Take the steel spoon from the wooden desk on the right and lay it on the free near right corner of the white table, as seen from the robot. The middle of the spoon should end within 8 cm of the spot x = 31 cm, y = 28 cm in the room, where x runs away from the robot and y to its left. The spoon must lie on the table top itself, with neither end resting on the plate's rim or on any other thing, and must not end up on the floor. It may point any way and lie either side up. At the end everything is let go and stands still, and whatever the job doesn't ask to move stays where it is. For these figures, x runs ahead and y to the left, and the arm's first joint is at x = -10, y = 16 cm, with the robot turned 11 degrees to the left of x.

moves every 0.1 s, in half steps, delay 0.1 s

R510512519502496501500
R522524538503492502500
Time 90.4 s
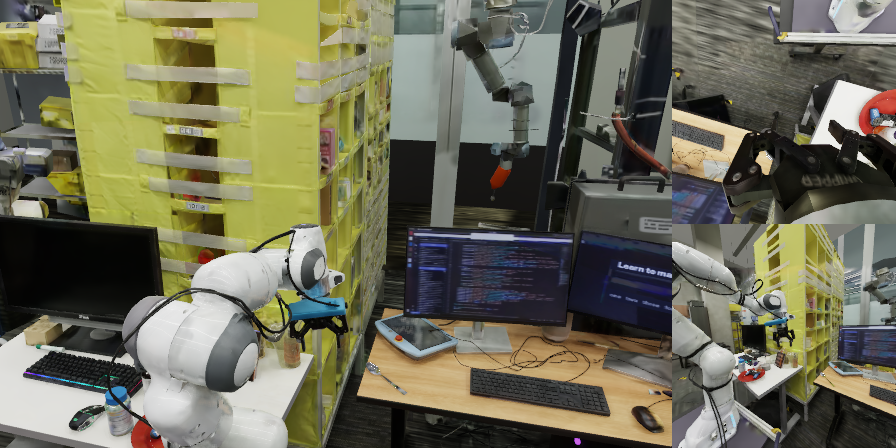C520 R491691525512599496401512500087e443612416

R534538561504488505500
R543548575503484506500
R548554585502484505500
R549552592502482505500
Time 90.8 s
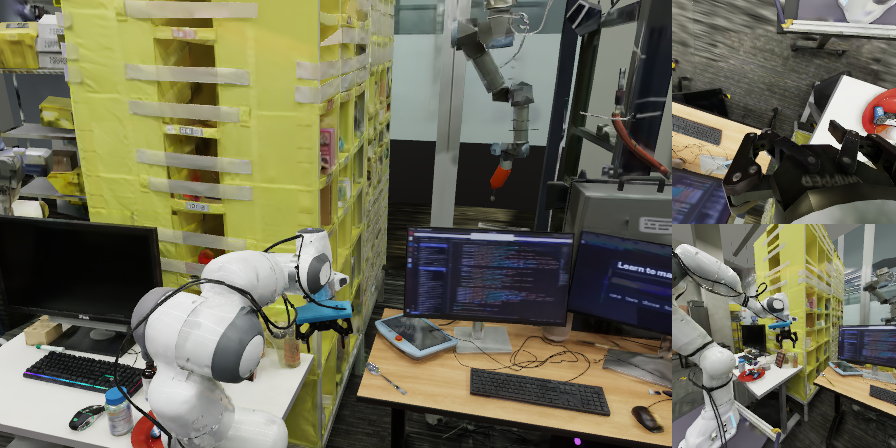C520 R496697532511599500401511494087e446610422

R549550597503482506500
R551548598503482506500
R553548597503482506500
R553548597503484506500
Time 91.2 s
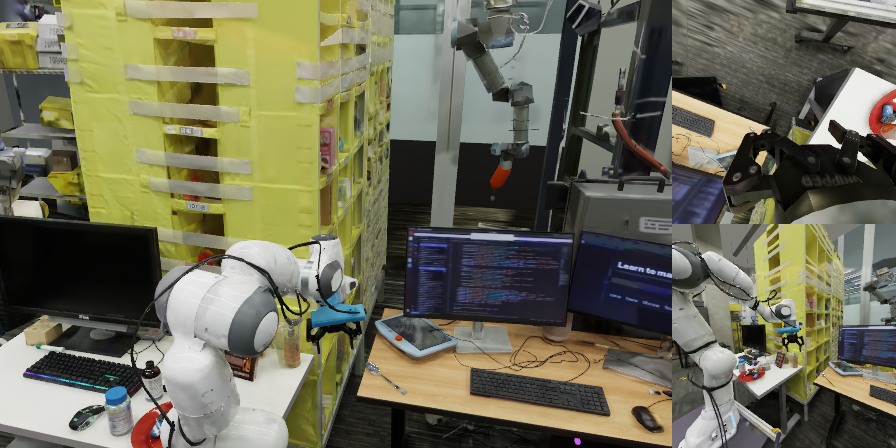C520 R502704543508600503401508486087e450607435

R553550597503484506500
R553550597504482505495
R555552598504482505495
R555552598504482505495
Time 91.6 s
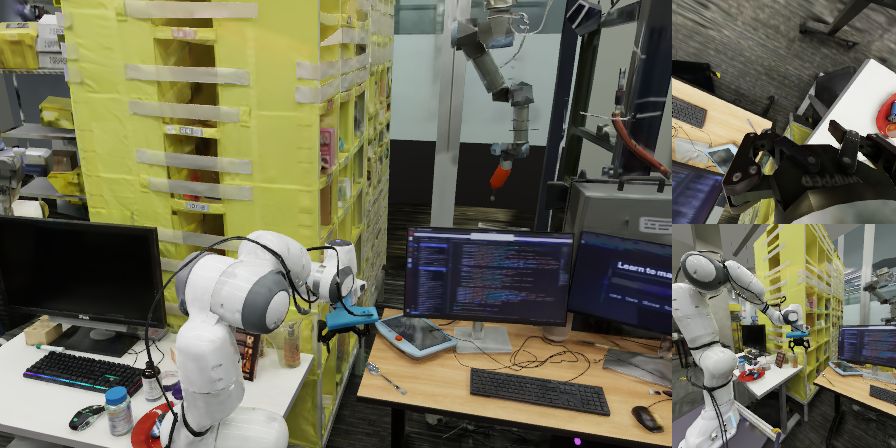C520 R508711554504600506402505479083e453606450

R556554596502482504493
R558556597503482502494
R558556597503482502495
R558558597505482503495
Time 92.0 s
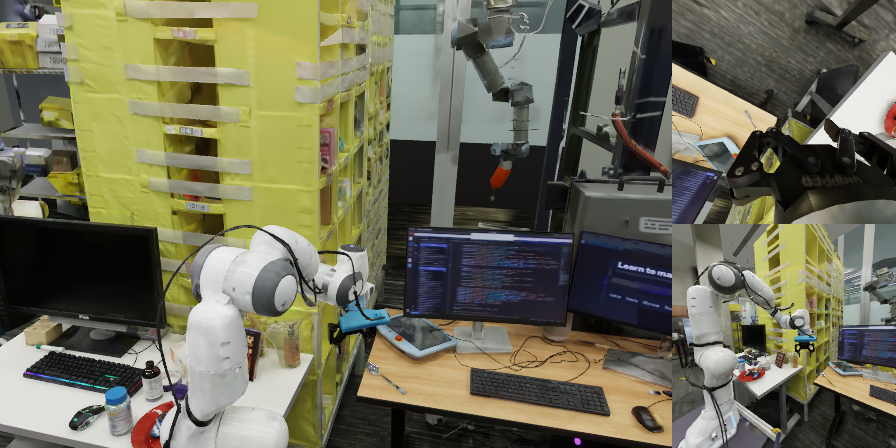C520 R514719565501600508404503471076e456609466

R559558595505482503494
R561558595506482501495
R562560593506482501494
R560562594506482501494
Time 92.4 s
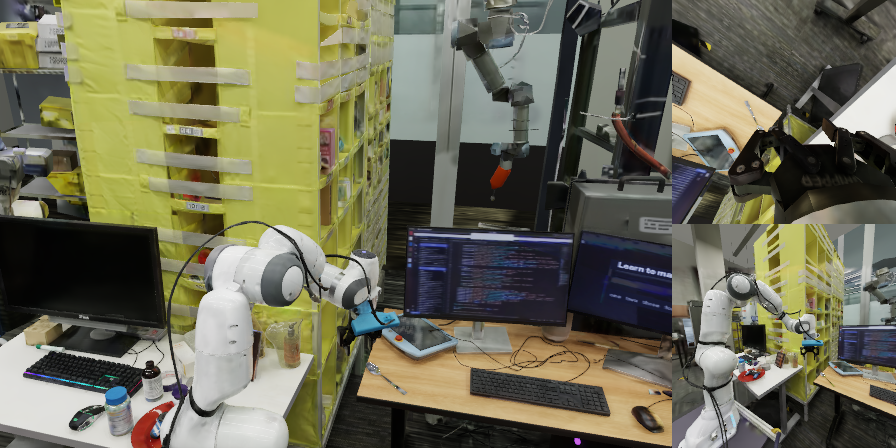C520 R520727576498599510407502464070e458614480

R557564594505482503495
R557566594505482503494
R557566594507482504494
R555566593507482504495
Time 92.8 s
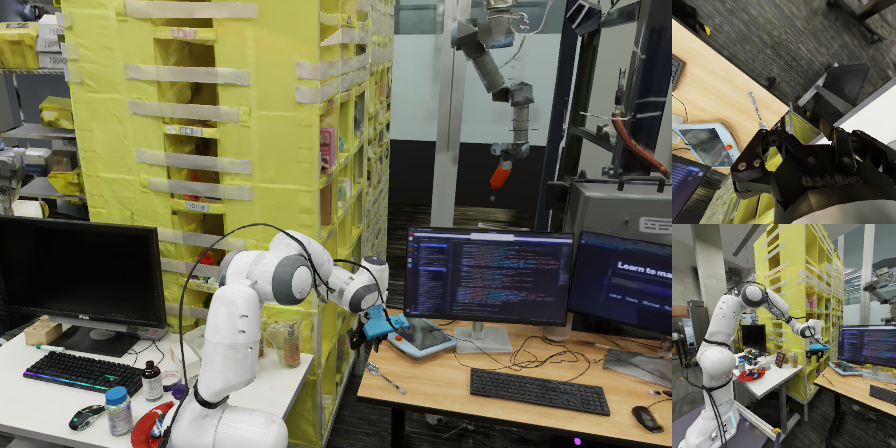C520 R526736586496599512410502457058e462622493

R552568591506482506494
R548568589506482506494
R547568588507482508494
R546570586507482508495
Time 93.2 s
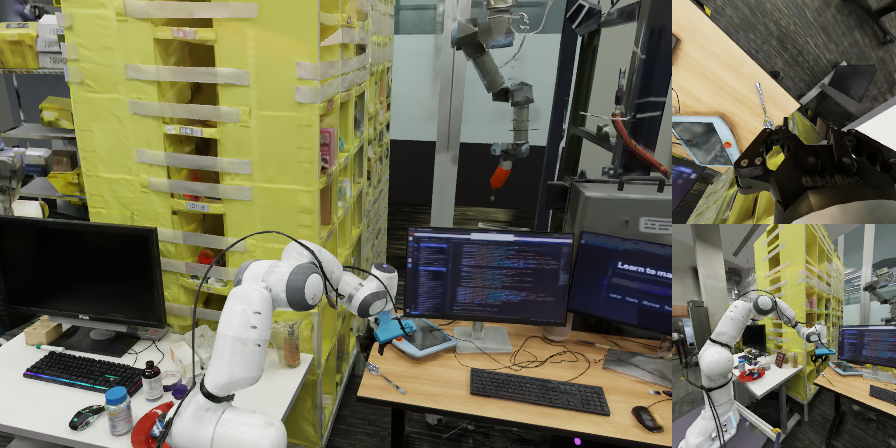C520 R532746597493599514413501450052e469633502

R546572586507482508500
R547574584507480508500
R543578582507480508500
R540582580509480508500
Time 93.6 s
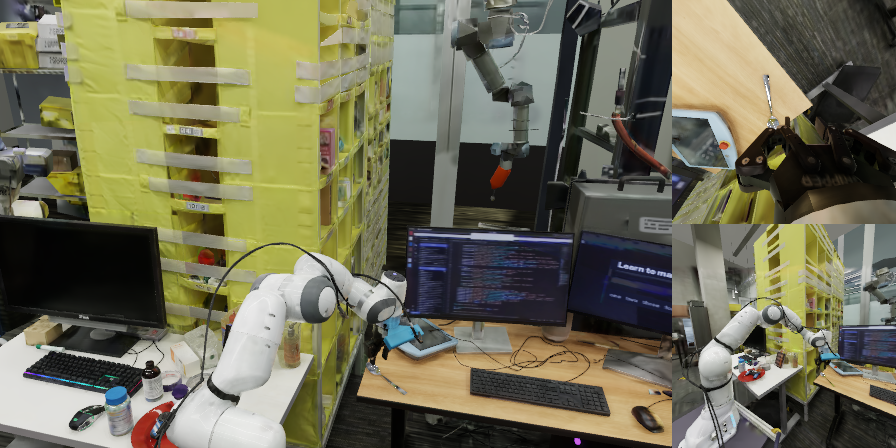C520 R537756605489598515418500443049e475646509

R538580575509482508500
R530560561508486507500
R524554551506490506500
R518544545507494504500
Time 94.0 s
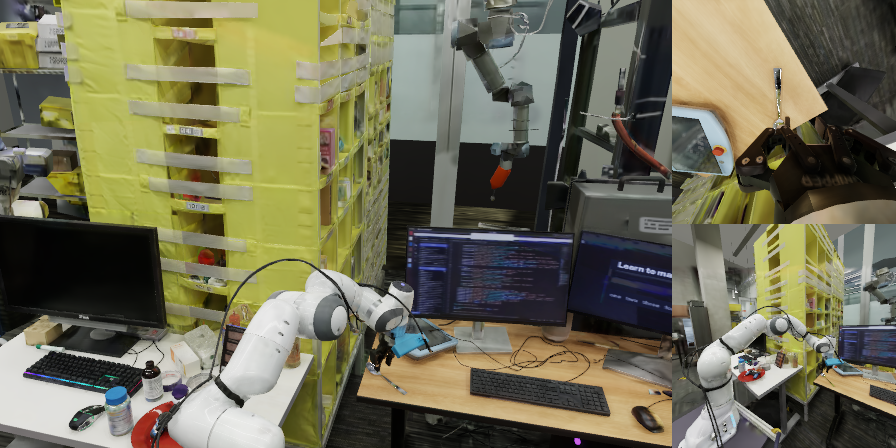C520 R541767612487598516422499438049e481659514

R516540541507494504500
R513536535507494504500
R513530530504496505500
R511524525504496505500
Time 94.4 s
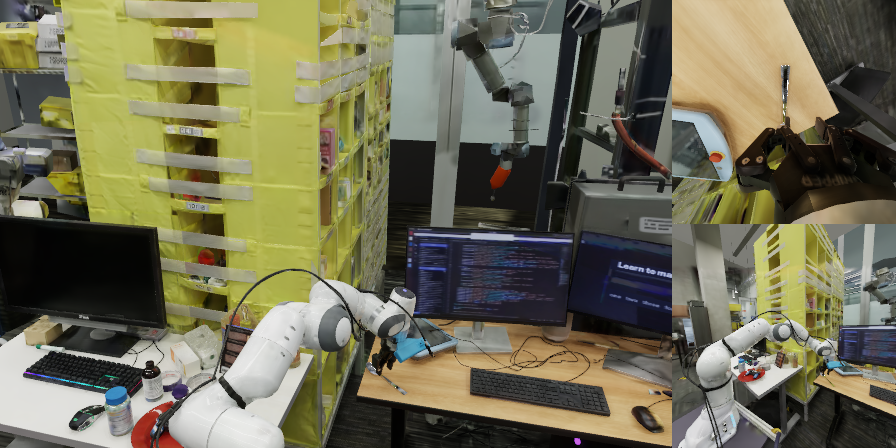C520 R543773615486598516423500437049e483667515

R508520523504496505500
R507518520505498503500
R504518518505498503500
R505518516
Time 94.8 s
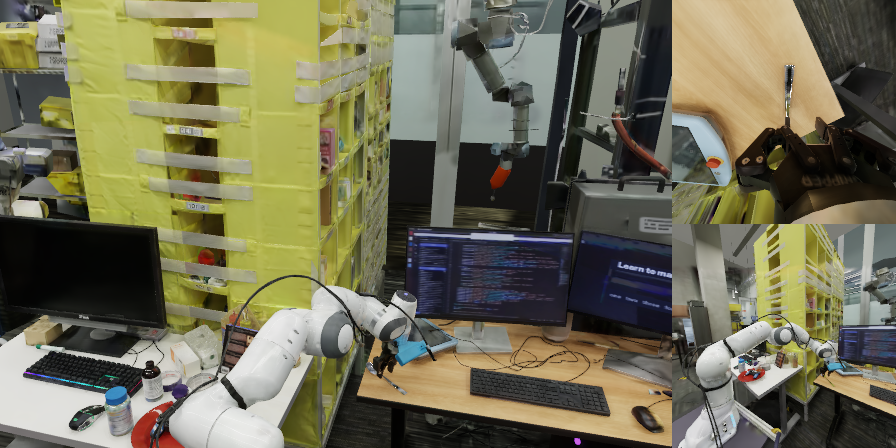C520 R543776616486598516423499436049e484671516

R505512516
R506506517
R506502517
R506500515
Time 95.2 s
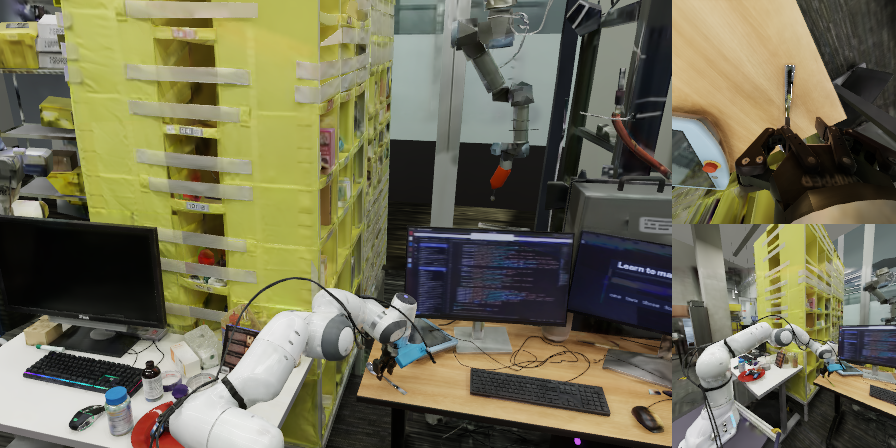C520 R543778616485598516423499436049e485673516

R504498514
R504500514
R505500512
R502502508
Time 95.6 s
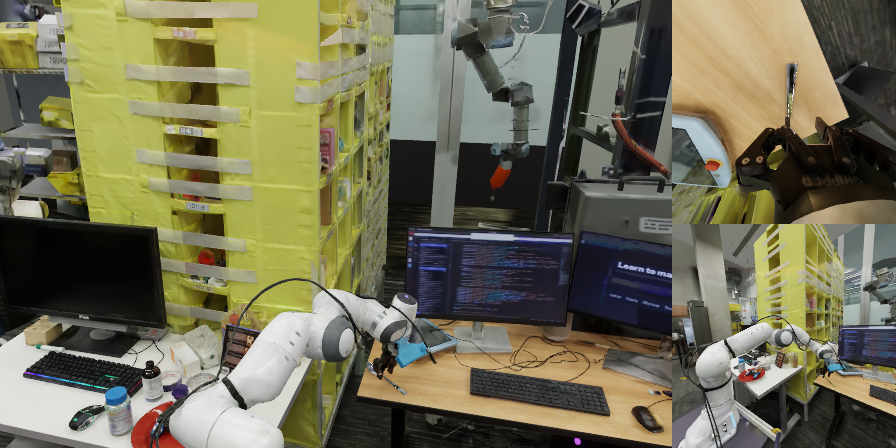C520 R544778617485597518423500436049e485674516

hold
hold
hold
hold
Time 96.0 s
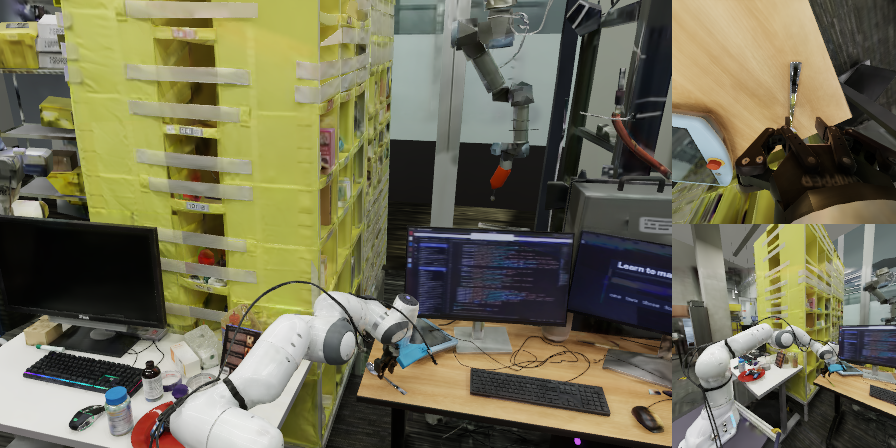C520 R544778618484597519423500436049e486675516

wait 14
R501502503
R501504507502502497500
R502508513503502495500
R504510518505504491500
R506514522508504491500
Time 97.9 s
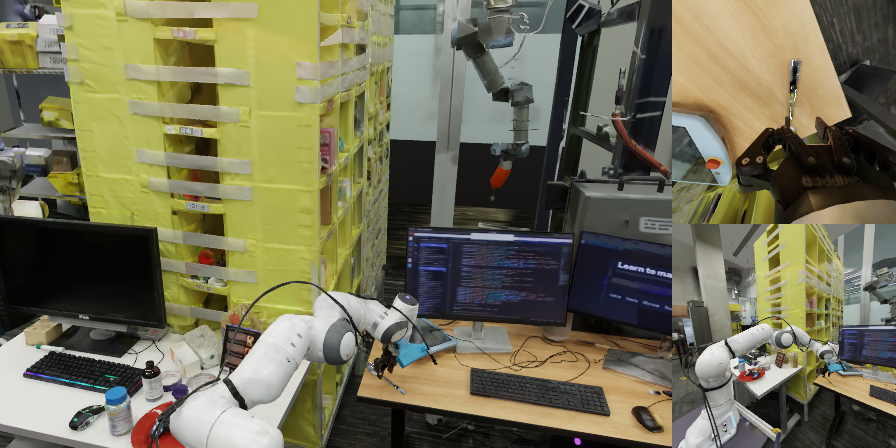C520 R543778619485597519423500436049e485675516

R505518524508504491492
R506520522508506491492
R508520523508506491494
R508522523508506491500
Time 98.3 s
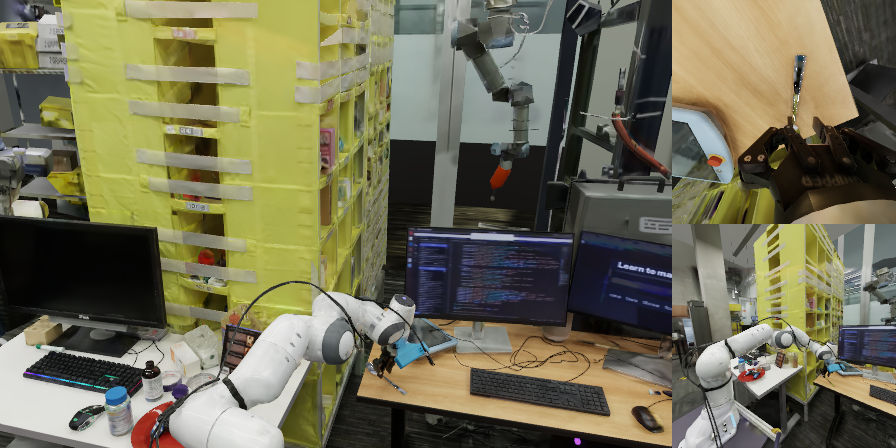C520 R544780621488597522423505436041e485676517

R506522522507506492495
R507524520506506494495
R507524520506506494494
R508526518506506494494
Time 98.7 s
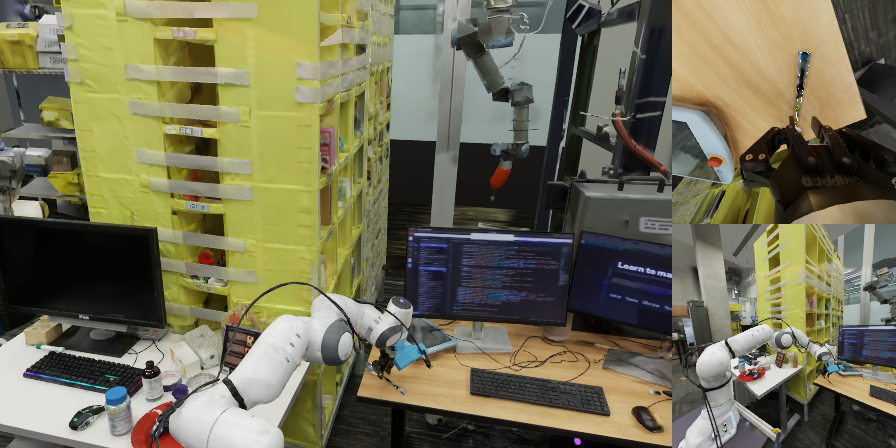C520 R543782622490597523423507437036e484677517

R508526518505506496494
R506524517505506496494
R508524518505506496500
R510524519505504496500
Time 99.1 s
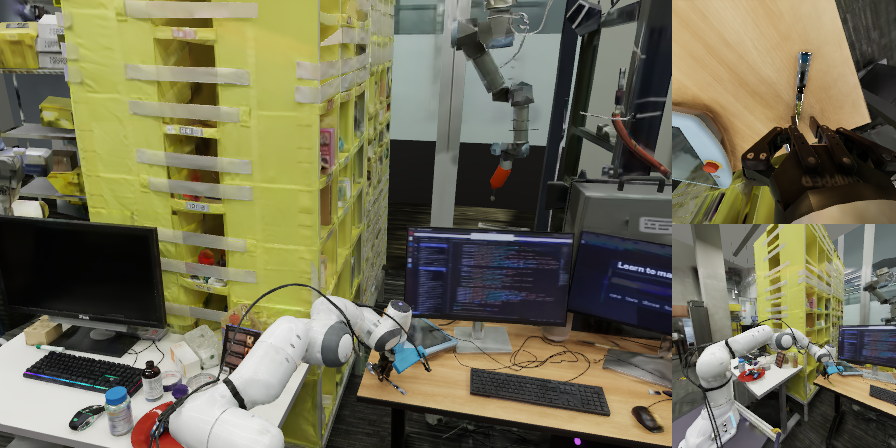C520 R543785622491597523423507437029e484679518

R510522519505504496500
R509524521505504496500
R500500500500500500500
R500500500
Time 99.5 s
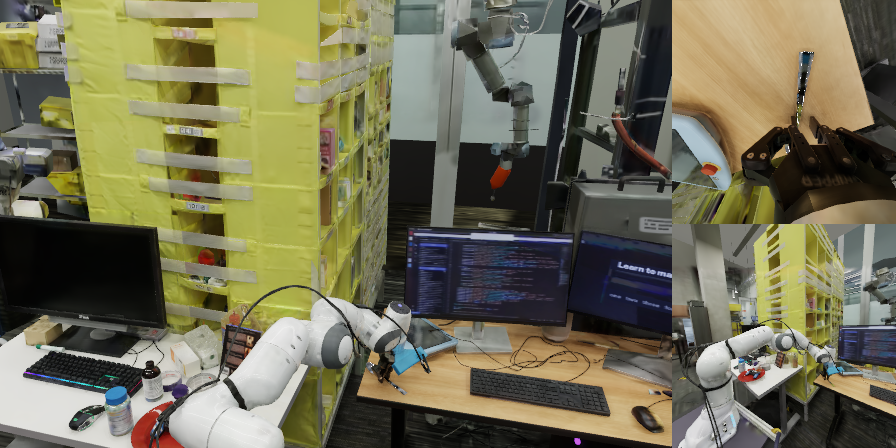C520 R543786622491597523423508437029e484680518

hold
hold
R500500500500500500470
R500500500500500500470
R500500500500500500472
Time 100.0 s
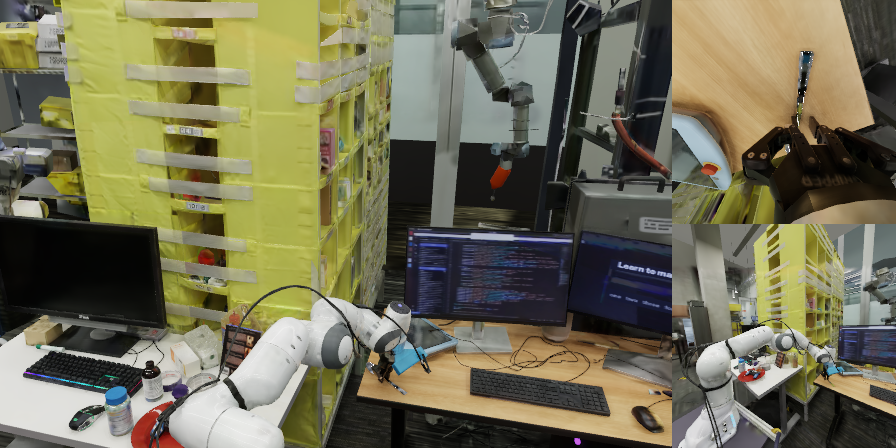C520 R543785622491597523423508437018e484680518

R500500500500500500481
R500500500500500500491
R501500498500500500492
R501500498500500500492
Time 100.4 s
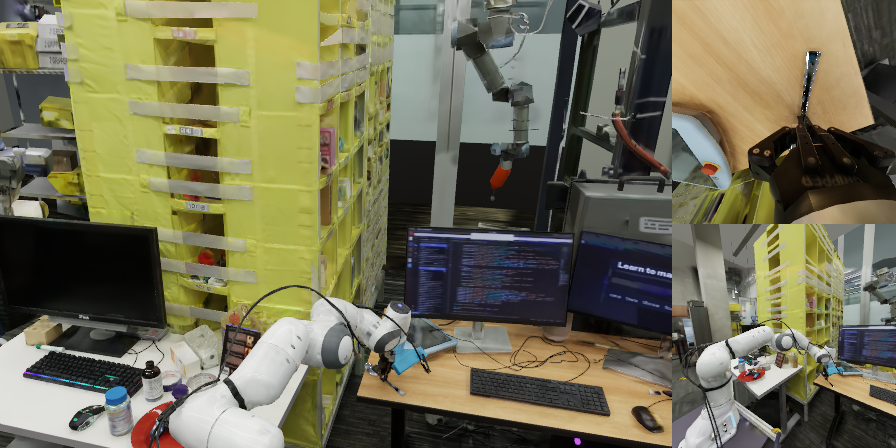C520 R543786622491597523423508437008e484680518

R501500498500500500492
hold
hold
hold
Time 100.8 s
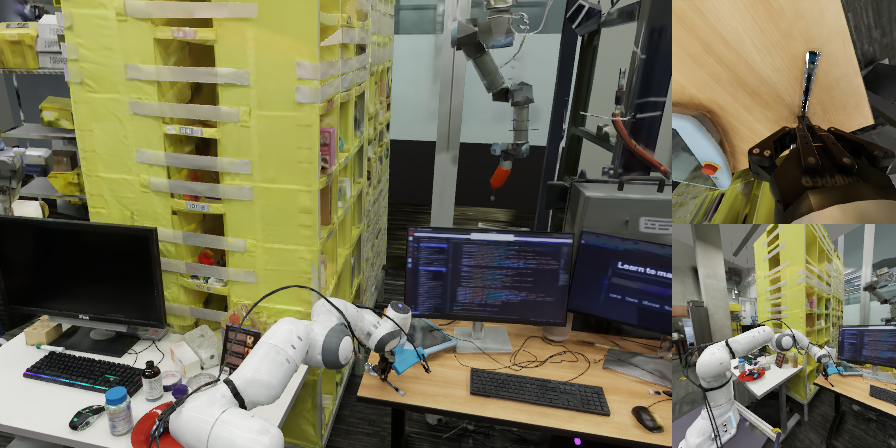C520 R543786622490597523423508437008e484679518

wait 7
R498480496
R493460496
R470424483500506500492
R445394471501512498492
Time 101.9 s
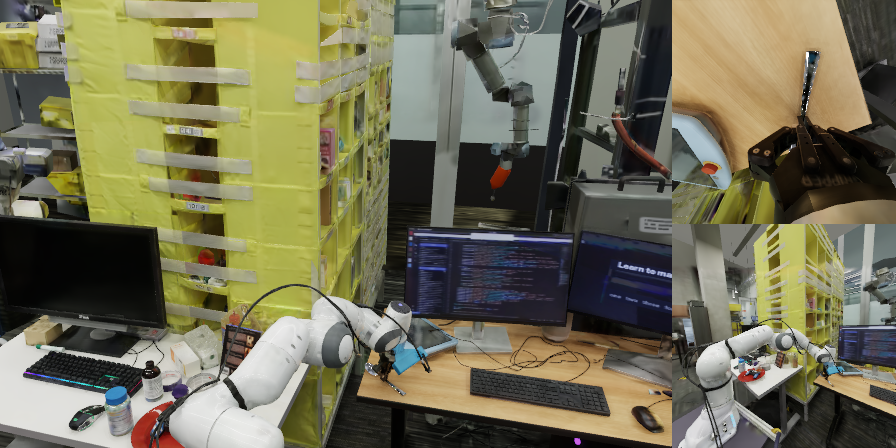C520 R543783621491597523423508437008e483674517

R413386451501520498492
R386388433500528500492
R381410421497530501492
R390430415497530501492
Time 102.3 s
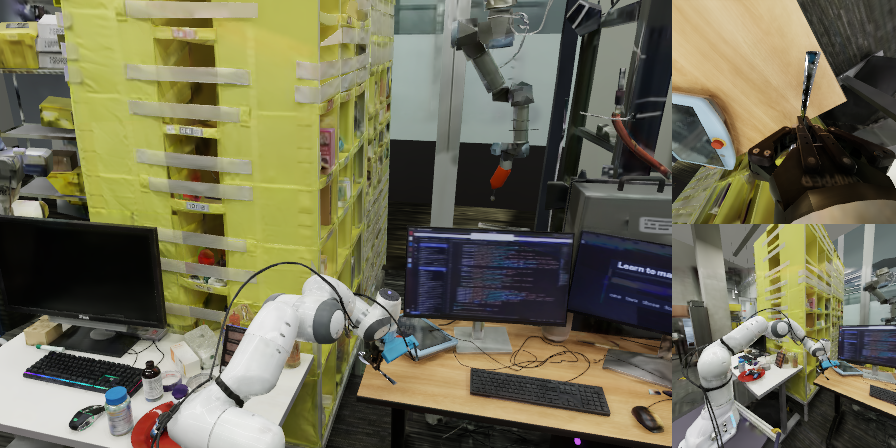C520 R531769618494597524418509443008e476656514

R405444416500530500492
R439462433500524500492
R445466439502524501492
R445466443503526499492
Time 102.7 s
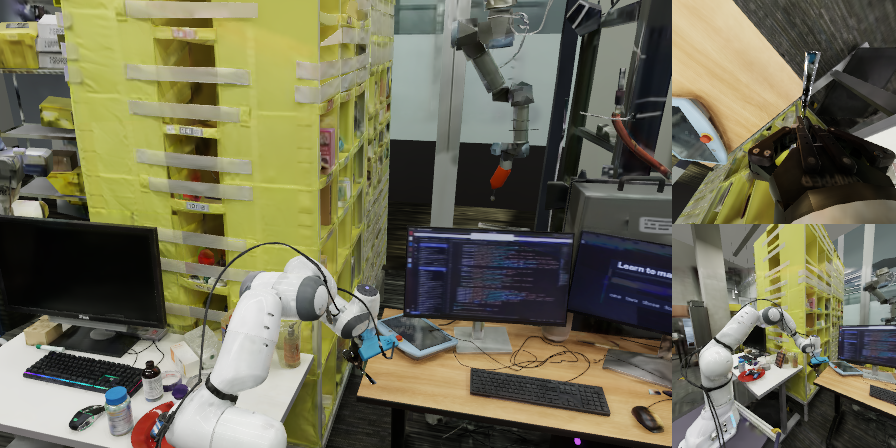C520 R518763608496597523413508451008e467640509

R435466445503528499492
R447468459503524499492
R443468459504524500492
R442468456505526498492
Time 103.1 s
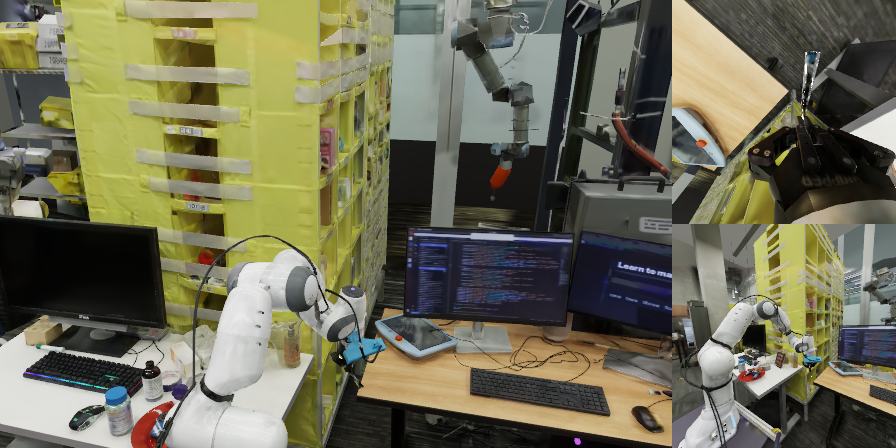C520 R508761602498597523409508458008e461632505

R436470450505528498492
R451474461504524500492
R446474461504524500492
R447474459504526500492
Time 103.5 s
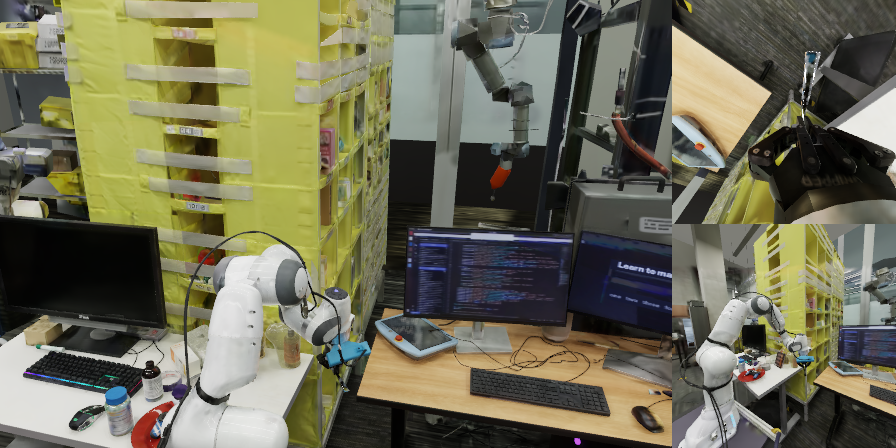C520 R498759595500597523406508466008e455626500

R439474454505528498492
R453476464504522498492
R450478463504522498492
R448478462504524498492
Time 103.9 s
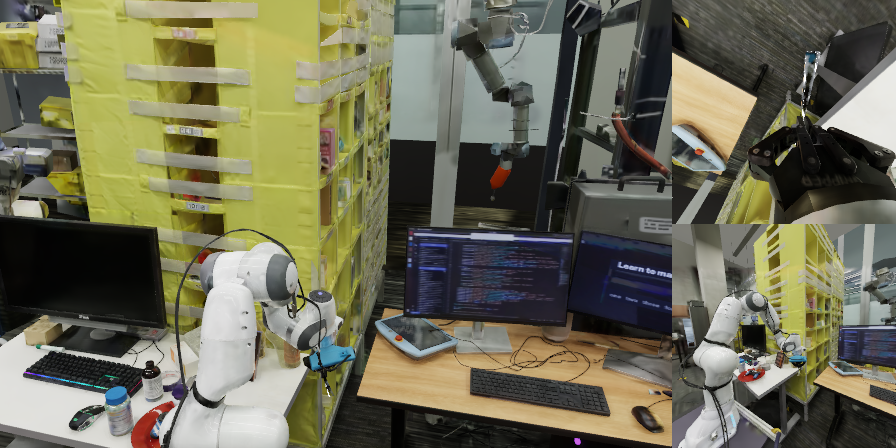C520 R488758589502597523404508474008e450622495

R442480456504526498492
R457480466504522498492
R452482466505522498492
R451484465505524498492
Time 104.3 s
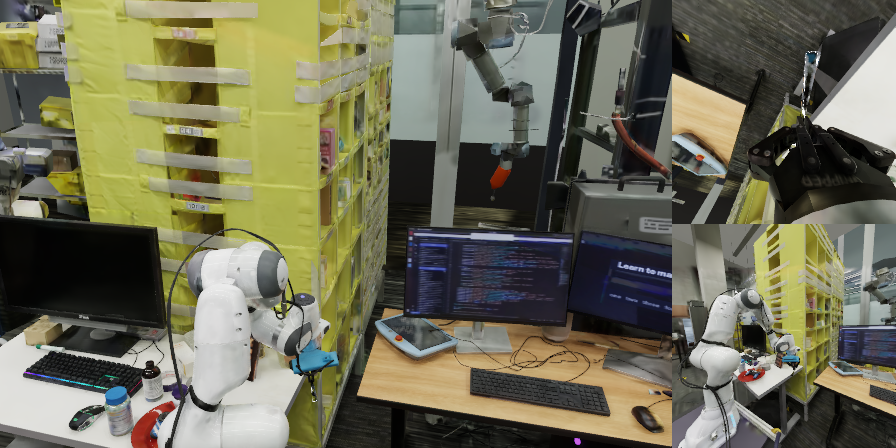C520 R478757583505597523402509483008e445618491

R443486459505526498492
R457486471504522498492
R451488470505522498492
R449490469505524498492
